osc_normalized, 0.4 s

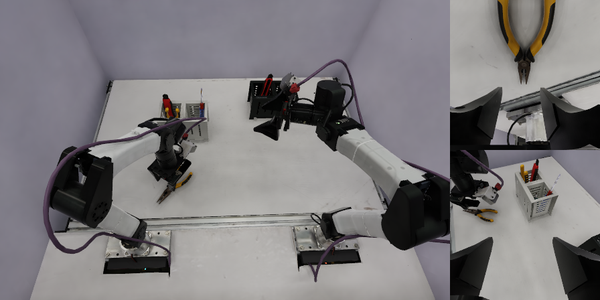R 309 -94 271, 36 91 -19, 93 -36 0, 88. L 192 227 74, 2 0 -100, -57 -82 -2, 55. Camera -172 47 858, 53 -3 -85, -3 -100 2

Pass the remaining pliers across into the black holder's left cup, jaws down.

[-0.107, 0.108, 0.030, 0.005, -0.016, 0.231, -0.99, 0.000, 0.000, 0.000, 0.000, 0.000, 0.000, -0.24]
